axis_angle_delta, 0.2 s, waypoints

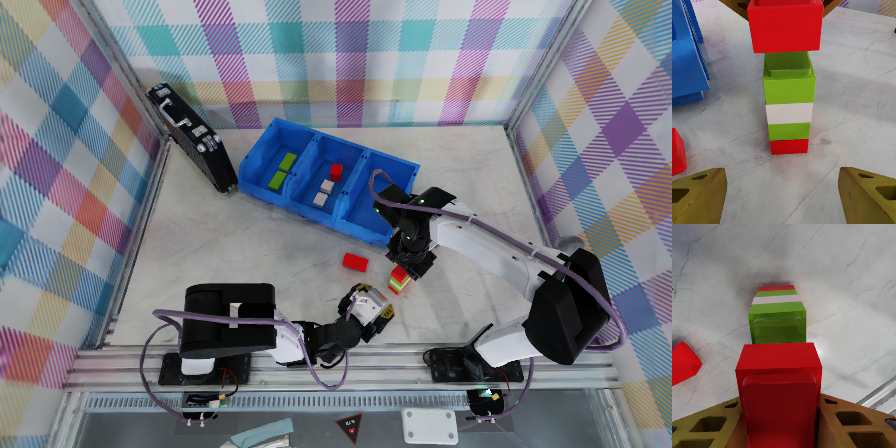R 197 -152 113, -1 -1 -100, -71 -70 2, 31. L 143 -92 54, 67 -68 -31, -72 -70 -3, 58. Camera -109 -2 852, 50 1 -87, -1 -100 -1

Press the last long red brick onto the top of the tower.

right gripper: 0.0
left position: 0.7 -1.2 0.9; rotation: -0.87 -0.49 0.02 2.8; gripper: 5.8
